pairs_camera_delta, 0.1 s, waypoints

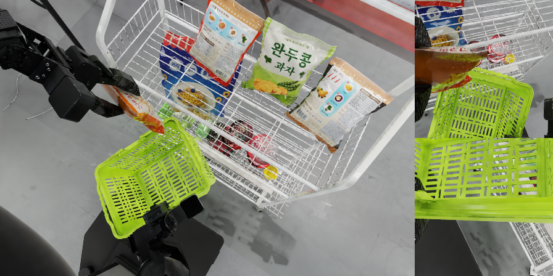R -124 227 852, 1 4 100, 52 85 -4, 7. L -173 -79 595, 44 22 87, -70 69 18, 40. Camera 749, 0 -28 -96

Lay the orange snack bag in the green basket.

R: rotation rx=+0.0 ry=+0.0 rz=+0.1 grip=-7 | L: position x=-18 y=+46 z=+8 rotation rx=+1.2 ry=+2.6 rz=+2.4 grip=-7
